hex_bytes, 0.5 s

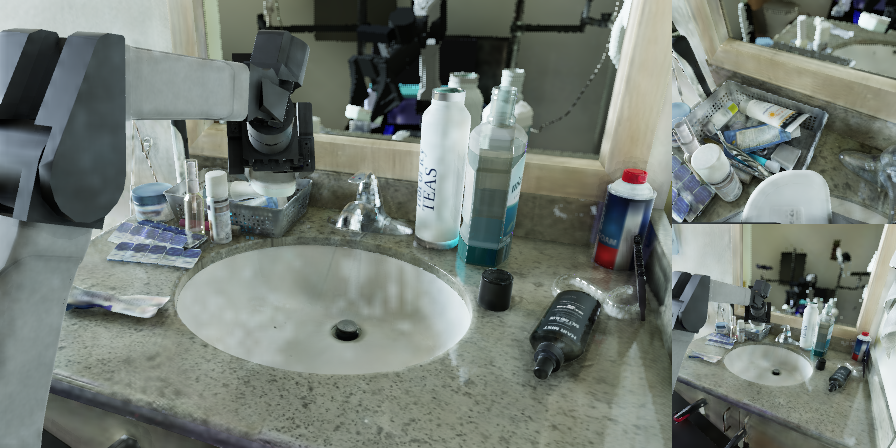R -97 270 769, -12 48 87, 99 2 13, 65. Camera 404, 0 41 91, 100 0 0

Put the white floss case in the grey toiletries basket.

95B7DCA9F9CD96172E50D
